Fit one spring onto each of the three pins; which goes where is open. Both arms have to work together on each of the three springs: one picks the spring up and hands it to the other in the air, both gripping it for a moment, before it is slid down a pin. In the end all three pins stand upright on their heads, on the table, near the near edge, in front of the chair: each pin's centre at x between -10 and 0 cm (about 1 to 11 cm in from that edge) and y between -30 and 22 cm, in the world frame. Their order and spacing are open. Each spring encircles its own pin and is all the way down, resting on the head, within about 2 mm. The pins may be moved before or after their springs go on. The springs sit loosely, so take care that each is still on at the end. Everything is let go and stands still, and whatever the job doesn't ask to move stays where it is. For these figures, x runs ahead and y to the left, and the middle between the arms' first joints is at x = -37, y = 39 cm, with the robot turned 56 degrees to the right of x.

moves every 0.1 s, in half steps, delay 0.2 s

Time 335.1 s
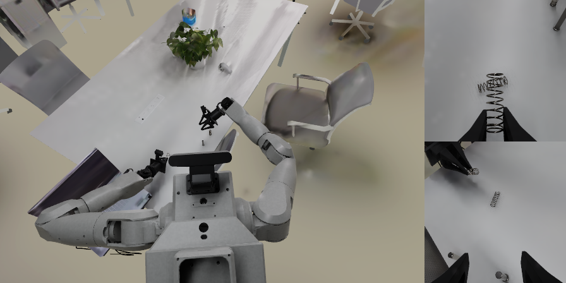C561 R475792438423550461471527592046e577753370 L424816397532558575593496463015e341735285

R451464452479498510500 L530472506513504493500
R462476465487496509500 L524480504508502495500
R463480463485498509500 L522482506508502495500e506514494
R457476457481498511500 L526478506513502493500
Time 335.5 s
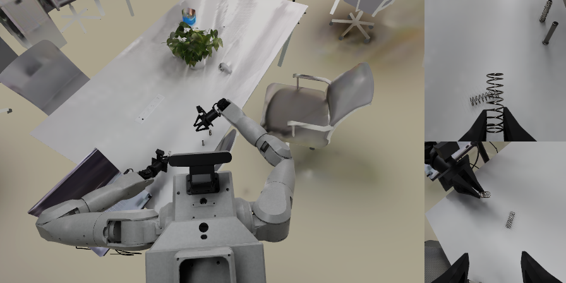C561 R469786433421542456469535588046e575754369 L428812398535552578592495461015e341736285

R450474448479498512500 L532478502515504491500
R463486461487498507500 L526490496506504494500
R463496457485498507500 L524486502506502494500
R460500451481498511500 L526476506513502493500
